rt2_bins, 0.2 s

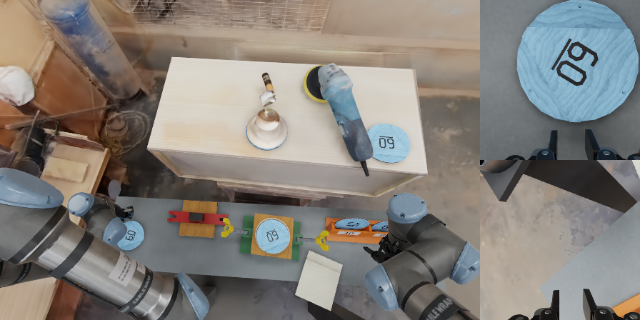R 248 -385 928, -41 -38 -83, 54 63 -56, 26. L 368 619 693, 0 -1 -100, -38 93 0, 30. Camera 252 84 1770, 35 5 -94, 6 -100 -3

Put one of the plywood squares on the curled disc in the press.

0 128 128 128 128 128 129 180 128 128 128 128 128 128 167
